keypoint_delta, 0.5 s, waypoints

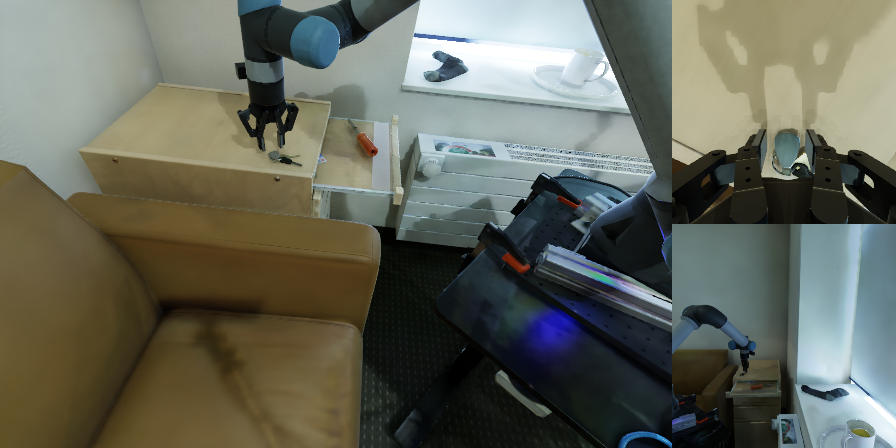R -129 436 681, -1 100 0, 91 1 42, 35. Camera 469, 4 72 69, 100 -6 0

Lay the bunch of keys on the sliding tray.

R501513499506499500498499496
